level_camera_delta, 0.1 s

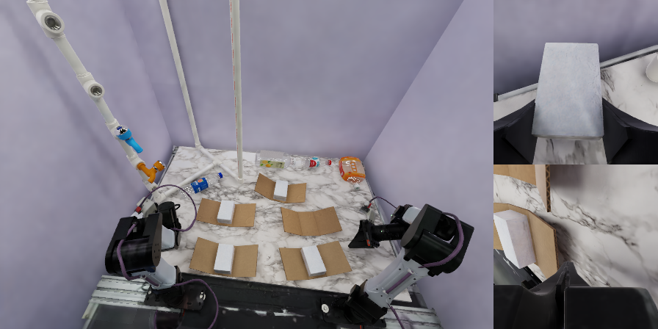R 439 807 323, -67 71 23, 74 67 11, 0. L -411 789 402, -88 26 40, 41 2 91, 61. Camera 851, 1 73 69, 100 -2 0

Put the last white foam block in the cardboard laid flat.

R491495497499501507500 L500500500500500500493
